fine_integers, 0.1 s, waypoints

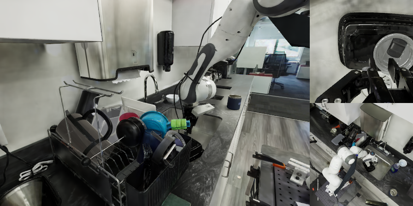R 536 -151 -13, -1 0 -100, 33 94 0, 26. Camera 256 568 437, 54 -77 -34, -82 -57 -1
53554,-15084,-1289,-5226,-30888,4,2609

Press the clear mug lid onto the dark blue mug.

52418,-14914,-1258,-9249,-29996,45,2568
